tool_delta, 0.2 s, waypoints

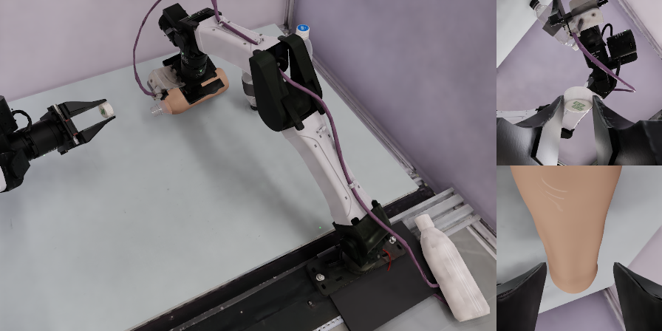R -115 636 708, -17 92 36, -55 -40 74, 73. L -292 520 482, 61 27 74, -40 -70 59, 29. Camera 700, 0 83 56, 100 0 0

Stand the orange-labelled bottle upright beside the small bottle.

R504493530503501500499 L500499501501500500471
